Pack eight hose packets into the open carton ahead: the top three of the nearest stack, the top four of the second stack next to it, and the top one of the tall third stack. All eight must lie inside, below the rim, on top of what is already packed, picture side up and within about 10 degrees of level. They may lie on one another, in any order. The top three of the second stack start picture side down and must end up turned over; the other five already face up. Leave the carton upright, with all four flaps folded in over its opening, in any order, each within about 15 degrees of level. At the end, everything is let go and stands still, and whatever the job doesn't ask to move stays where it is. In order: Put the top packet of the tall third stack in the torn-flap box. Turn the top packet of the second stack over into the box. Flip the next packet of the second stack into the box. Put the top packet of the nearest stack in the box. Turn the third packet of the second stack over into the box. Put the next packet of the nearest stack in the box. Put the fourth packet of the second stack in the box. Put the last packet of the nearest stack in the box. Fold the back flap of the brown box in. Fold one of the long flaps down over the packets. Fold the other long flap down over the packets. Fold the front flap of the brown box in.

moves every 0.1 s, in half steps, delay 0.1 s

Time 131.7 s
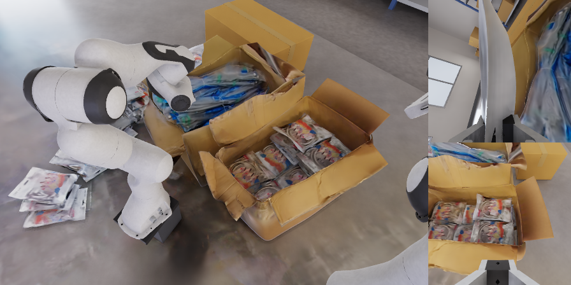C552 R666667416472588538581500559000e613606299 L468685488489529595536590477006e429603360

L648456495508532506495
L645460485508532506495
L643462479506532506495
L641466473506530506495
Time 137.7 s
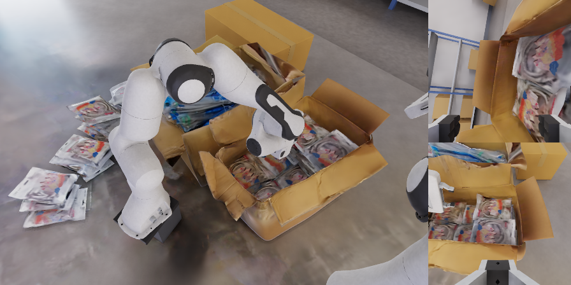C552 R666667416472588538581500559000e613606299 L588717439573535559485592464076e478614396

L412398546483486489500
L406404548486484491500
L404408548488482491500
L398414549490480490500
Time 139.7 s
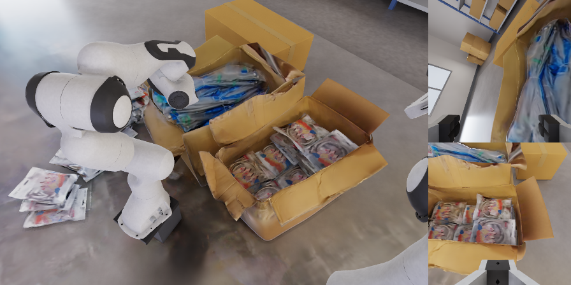C552 R666667416472588538581500559000e613606299 L466686484491536593539587470076e432604355

L368554498492460508500
L367558490490462508500
L369558486490462510500
L373562478490462508500
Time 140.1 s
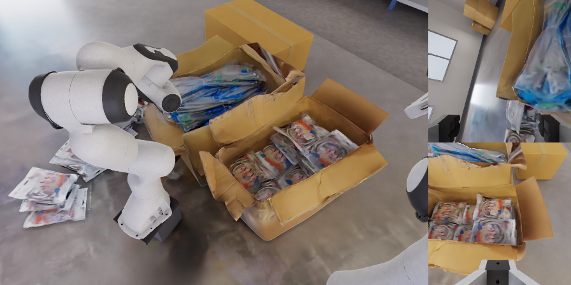C552 R666667416472588538581500559000e613606299 L437697484463539584541588477076e435603359

L375568474488462509500
L378572466488462507500
L380572459488462507500
L388572449488464505500
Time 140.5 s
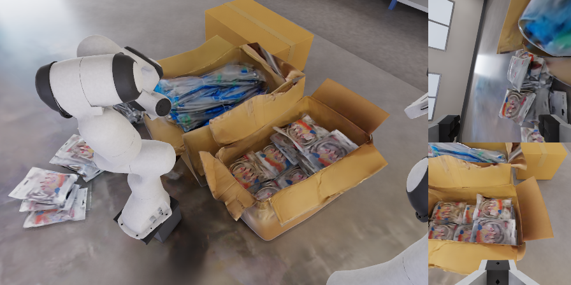C552 R666667416472588538581500559000e613606299 L410711477439542567541589482076e435601370

L387572443488464505500
L391574437490464504500
L393574437490464504500
L399576431490466502500
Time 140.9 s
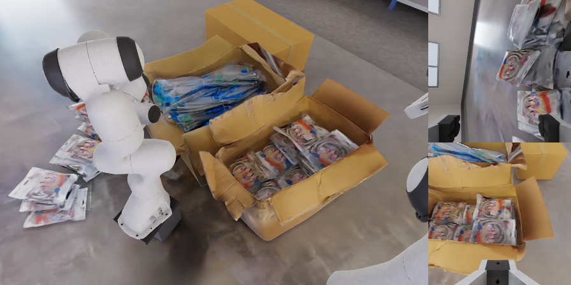C552 R666667416472588538581500559000e613606299 L387726464422544544543589486076e433602385

L399574431492468502500
L403574426494468500500
L406576426494468500500
L413574428494470500500
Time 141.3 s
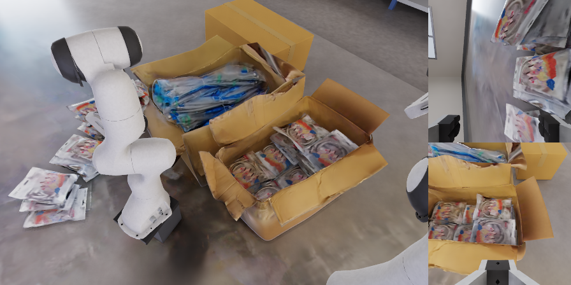C552 R666667416472588538581500559000e613606299 L366742448413545520544589492076e427608405

L417572428496470498500
L423570429498472498500
L427566433498474498500
L435562441500478498500
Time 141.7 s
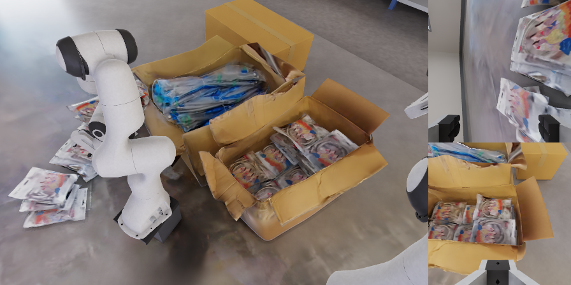C552 R666667416472588538581500559000e613606299 L349756433411546500546589499076e419619422

L441558445500478498500
L452548454502482498500
L458542458502484498500
L475530473502490498500
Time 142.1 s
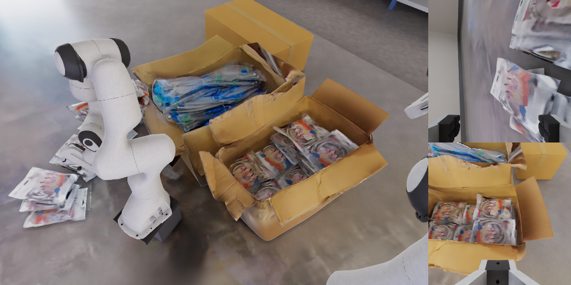C552 R666667416472588538581500559000e613606299 L337767421412546487546589507076e410630431

L483520483500492498500
L494508494
hold
hold
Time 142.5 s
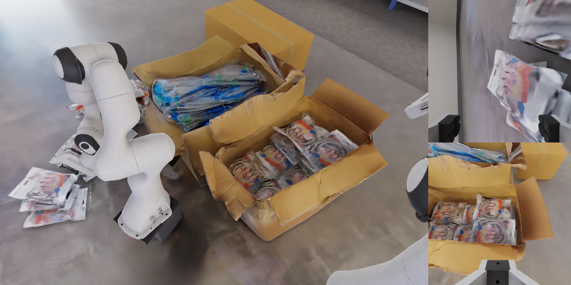C552 R666667416472588538581500559000e613606299 L334770418413547483546588509076e406634433

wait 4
L502510500500502502500
L502520498
L502544500500506508500
L500560502498510510500
